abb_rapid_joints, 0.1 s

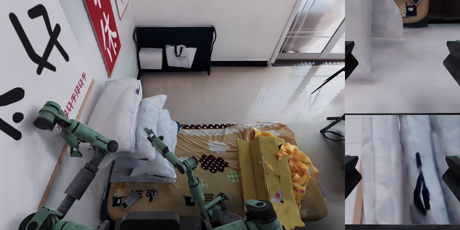R joints 127 -113 -95 -97 11 50 72, 555 96 669, 76 63 -12, -4 -13 -99, 73. L joints -7 97 44 101 108 -142 0, 402 418 739, 0 0 -100, -100 1 0, 75. Camera -109 -61 1609, 65 0 -76, 0 -100 0
T_ROB_R: MoveAbsJ [127.4,-112.6,-94.6,-96.9,10.8,49.9,72.4], vmax, fine, tool0;
T_ROB_R: g_MoveTo 73.5;
T_ROB_L: MoveAbsJ [-6.5,96.8,43.5,100.6,108.3,-142.4,-0.1], vmax, fine, tool0;
T_ROB_L: g_MoveTo 75.4;

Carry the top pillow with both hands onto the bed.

T_ROB_R: MoveAbsJ [129.8,-115.8,-96.5,-93.2,7.5,45.9,76.7], vmax, fine, tool0;
T_ROB_R: g_MoveTo 75.4;
